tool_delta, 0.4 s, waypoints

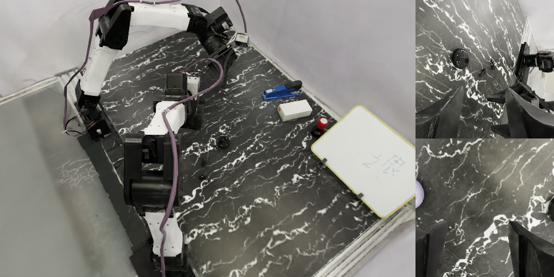R -67 744 536, 12 82 56, 98 -2 -19, 66. L 53 665 648, 52 35 -78, -22 -82 -52, 45. Camera 831, 0 84 54, 100 0 0

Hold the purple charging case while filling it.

R516446504531505464501 L472521512506501506501
